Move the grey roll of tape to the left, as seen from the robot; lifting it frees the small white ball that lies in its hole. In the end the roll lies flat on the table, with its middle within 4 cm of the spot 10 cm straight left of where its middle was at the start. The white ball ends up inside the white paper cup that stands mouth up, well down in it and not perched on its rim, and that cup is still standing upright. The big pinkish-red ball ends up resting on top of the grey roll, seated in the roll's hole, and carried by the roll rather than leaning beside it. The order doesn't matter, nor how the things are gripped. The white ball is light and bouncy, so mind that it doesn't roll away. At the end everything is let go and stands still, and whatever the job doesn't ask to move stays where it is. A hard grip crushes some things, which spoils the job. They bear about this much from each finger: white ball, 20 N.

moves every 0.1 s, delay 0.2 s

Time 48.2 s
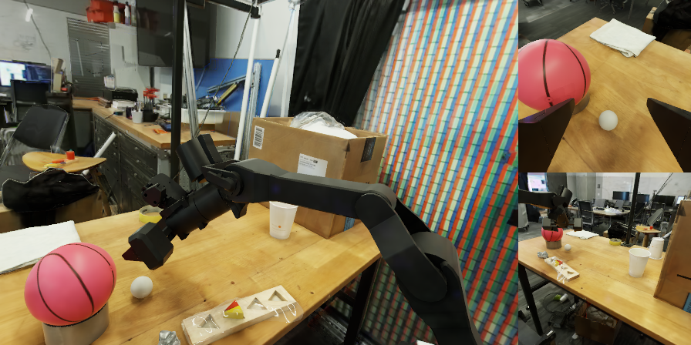C517 R449579366426566510514501599086

R501505499
hold
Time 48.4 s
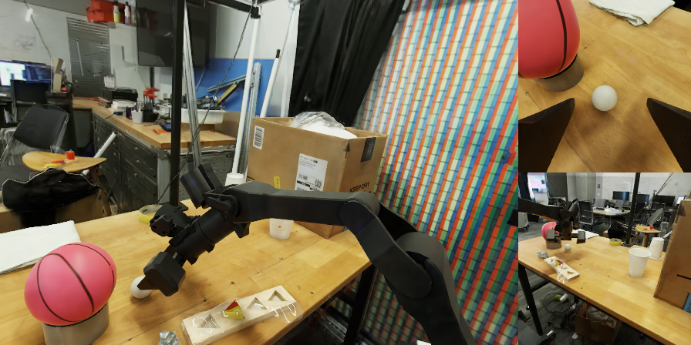C517 R453592367431572505510503599086

hold
hold
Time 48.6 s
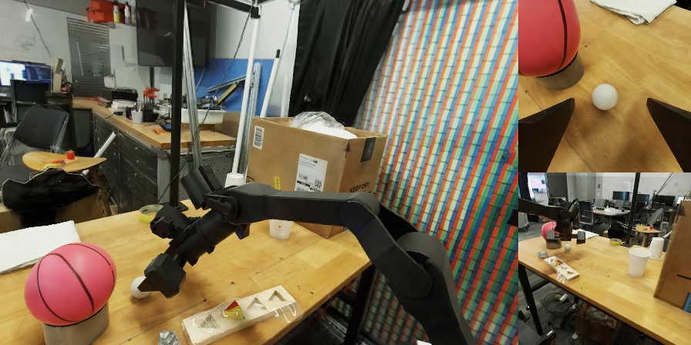C517 R453592366430572505510502600086

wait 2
R497505499499500500495
R493509499500500500495
R492512499500500500494
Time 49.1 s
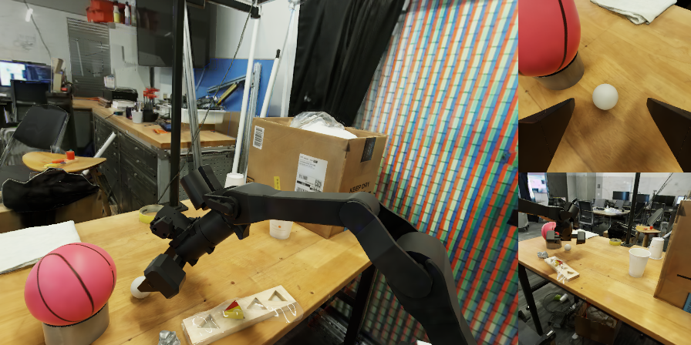C517 R453592366430572505510503599084

R492512499500500500494
R491512498500500500495
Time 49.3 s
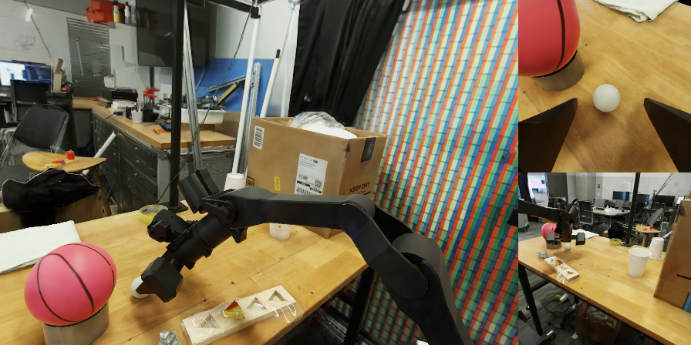C517 R451595366431572505509503600079

R491513498500500500494
R493508498500500500494
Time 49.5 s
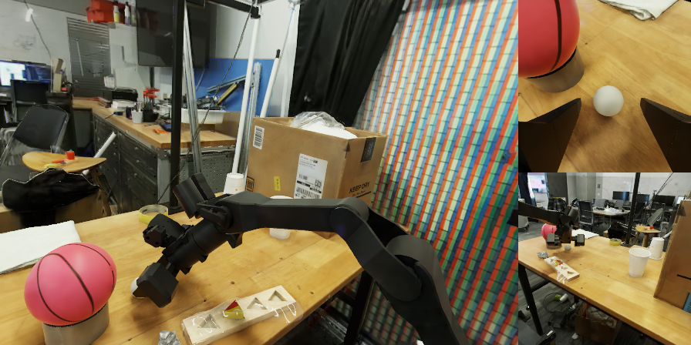C517 R450597366431572504510503599072

R496505500500501500494
R498502501500500500494
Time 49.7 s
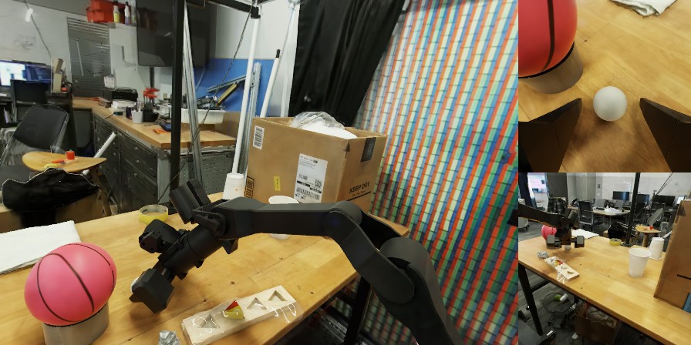C517 R448600365431572504509503600062

R499501500500500500494
R500500501500500500494
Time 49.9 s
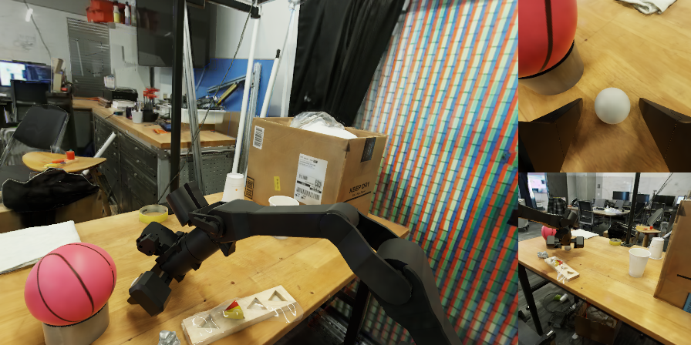C517 R447600365431572505510503599054

R500499500501500500494
R500500500501500500494
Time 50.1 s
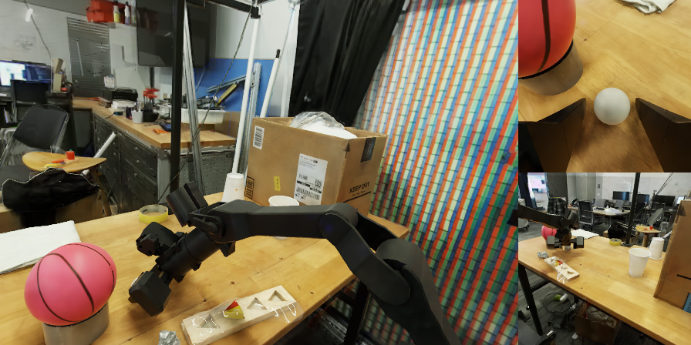C517 R447600365431572504510504599053

R500501499500500500494
R500499500500500500494
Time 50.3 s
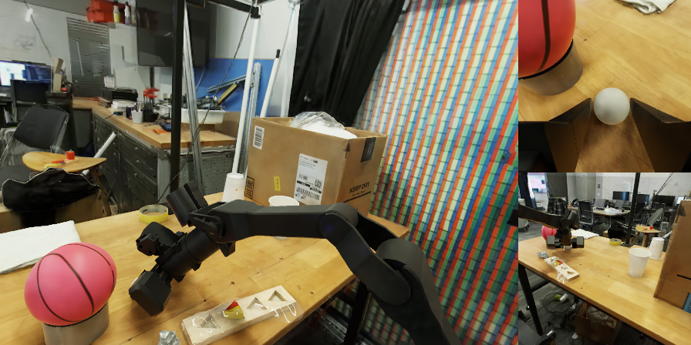C517 R448600365431572505510503599049

R500500500500500500495
R500499500500500500494
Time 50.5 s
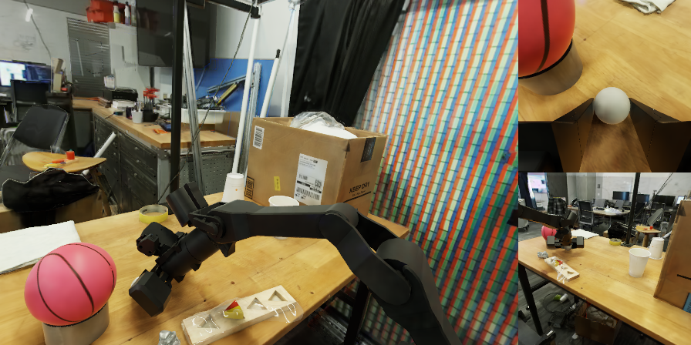C517 R448600365431572505510503599042

R500500500500500500495
hold
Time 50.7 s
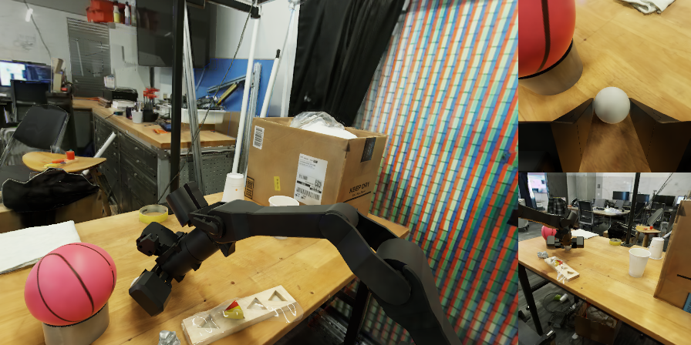C517 R448600365431572505510503599039

hold
hold
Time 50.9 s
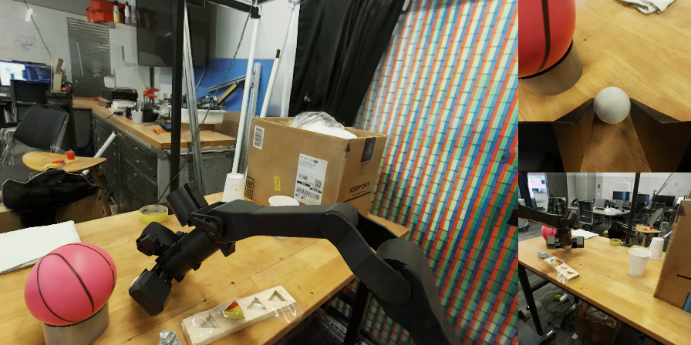C517 R448600365431572505510503599038

R504488500500500500507
R509477499
R516465508501508501500
R519461516501516502500
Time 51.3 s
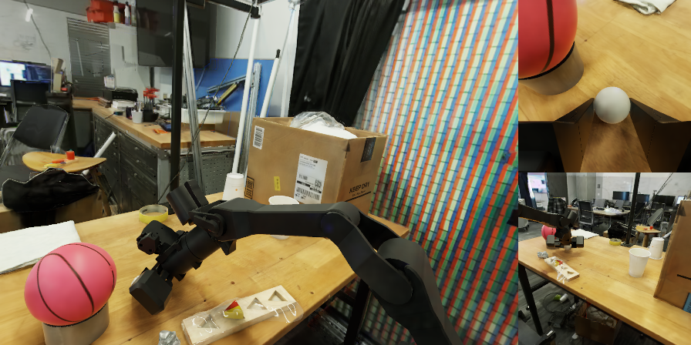C517 R449598365431572505510503599038

R521460521501520501500
R521460521501520501500
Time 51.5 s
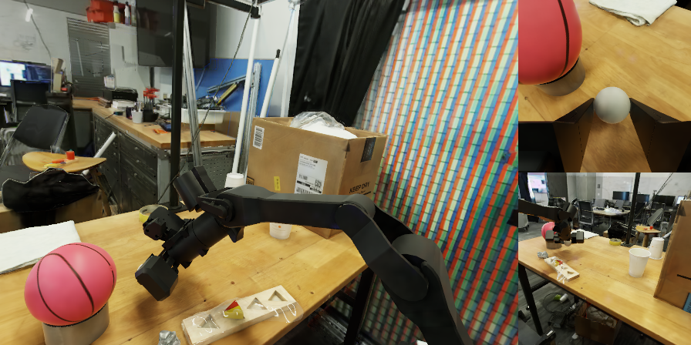C517 R452590367430571510516502599038

R520460521501519501500
R521459521501520502500
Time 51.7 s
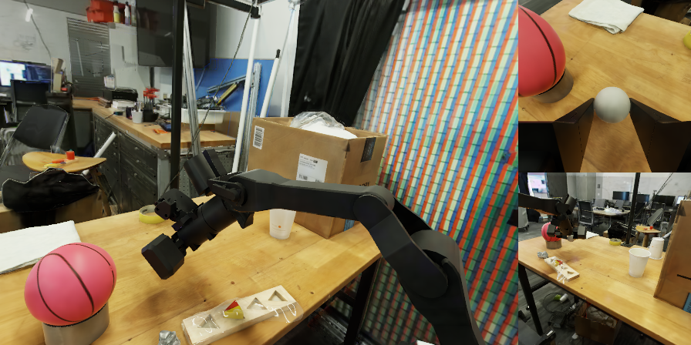C517 R457580373433571523533501594038

R512474511500512501500
R504492504500504500500
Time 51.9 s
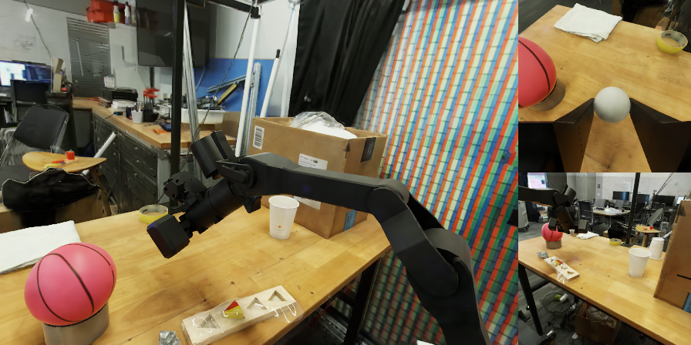C517 R461572378436570532546501589038

R500503500
R500502499
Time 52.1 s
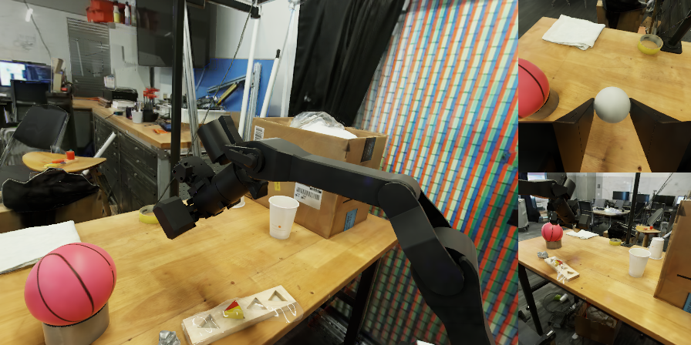C517 R463569379438570535550501587038

hold
hold
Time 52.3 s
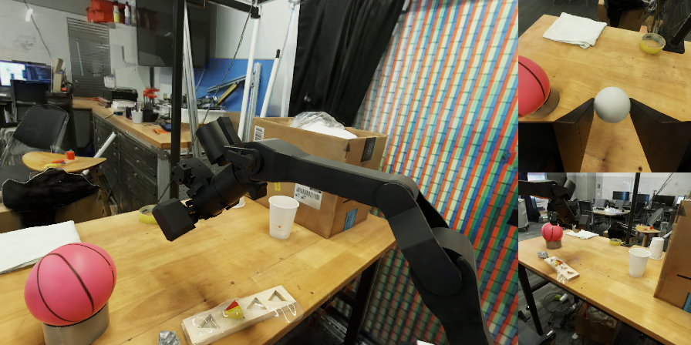C517 R463569379438570535549500587038

hold
R506500510500503501500
R521499536501510501500
R546499570501519502500
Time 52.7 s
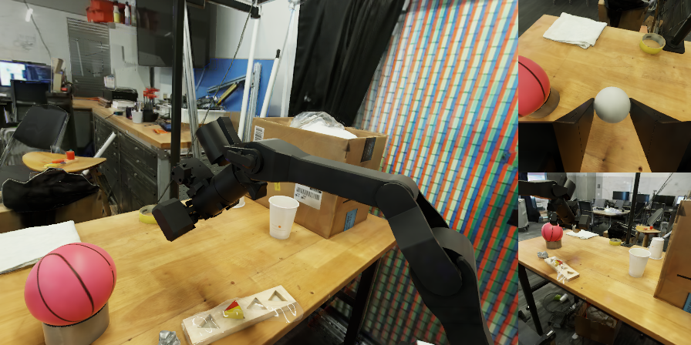C517 R463569380438570535550501587038

R570498593501526502500
R589500600501530502500
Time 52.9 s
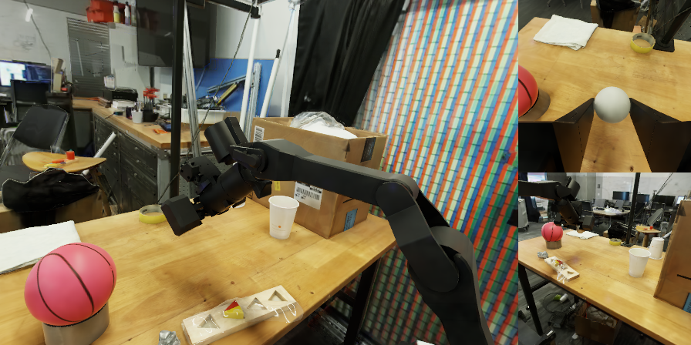C517 R468569388440569540556501583038

R601498596502531502500
R602499580502528502500
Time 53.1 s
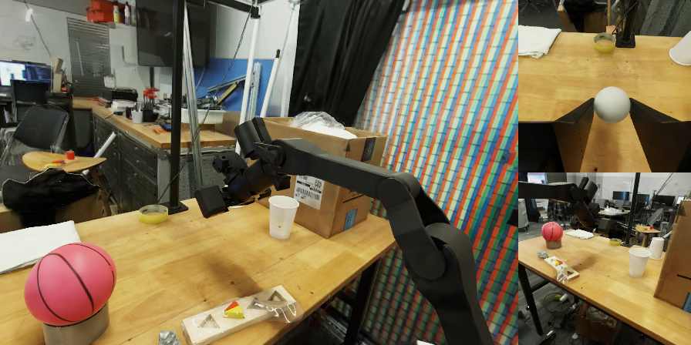C517 R484569408448568552571501570038

R587499559502523502500
R555499534502514501500
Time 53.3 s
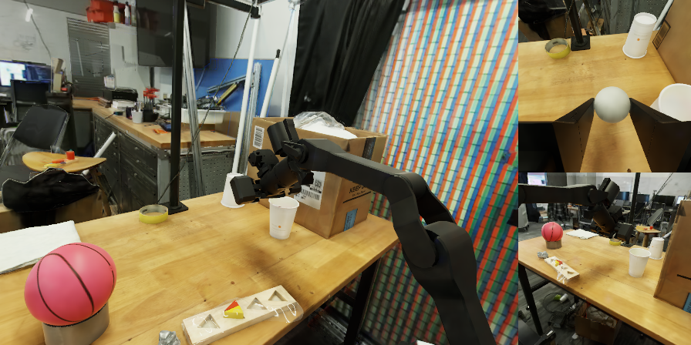C517 R506569427460567563585501553038

R522500512501506501500
R503500502
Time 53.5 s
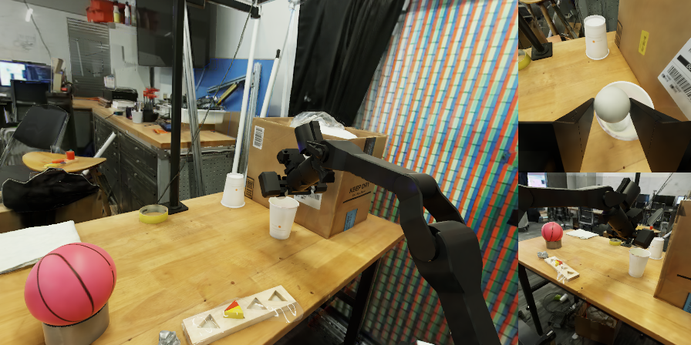C517 R525569439470565570592501538038

hold
hold
